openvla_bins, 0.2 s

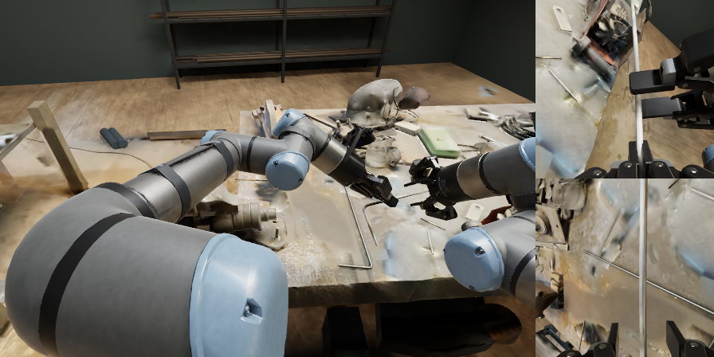R 347 37 702, -19 22 96, 23 96 -17, 45. L 292 53 696, 81 56 16, 23 -5 -97, 7. Camera 712, 0 -78 -62

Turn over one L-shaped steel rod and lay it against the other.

128 128 129 99 134 121 131 128 128 128 156 122 135 0
